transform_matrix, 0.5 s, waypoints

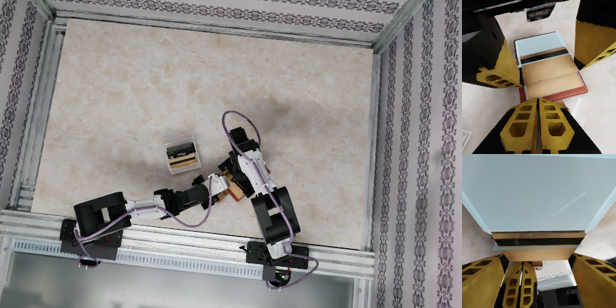R 217 -146 24, -29 15 -95, -64 -76 8, 84. L 205 -96 15, 44 -63 -64, -82 -57 0, 0. Camera 55 -150 1451, 18 2 -98, 11 -99 0
right matrix: 0.710 -0.641 -0.291 0.217 -0.629 -0.764 0.146 -0.146 -0.316 0.079 -0.946 0.024; gripper: 0.084
left matrix: 0.367 -0.819 0.441 0.205 -0.525 -0.573 -0.629 -0.096 0.768 -0.001 -0.641 0.015; gripper: 0.000

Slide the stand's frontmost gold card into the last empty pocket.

right matrix: 0.708 -0.644 -0.291 0.223 -0.632 -0.761 0.145 -0.150 -0.314 0.081 -0.946 0.023; gripper: 0.079
left matrix: 0.375 -0.822 0.428 0.204 -0.549 -0.569 -0.612 -0.094 0.747 -0.005 -0.665 0.009
